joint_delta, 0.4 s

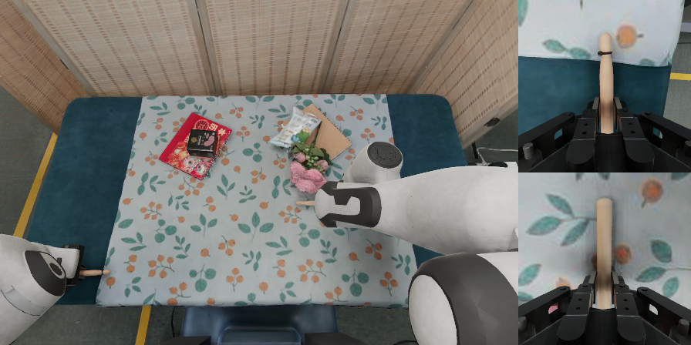R joints -2 18 -2 -144 1 162 42, 463 -279 26, 1 0 -100, -100 4 -1, 15. L joints 9 9 28 -161 -11 168 91, 277 492 30, -3 2 -100, -100 -2 3, 15. Camera 201 -24 878, 40 0 -92, -3 -100 -1

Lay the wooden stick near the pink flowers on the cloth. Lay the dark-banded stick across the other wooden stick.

R537406502459489445548485 L427366501451670437213485
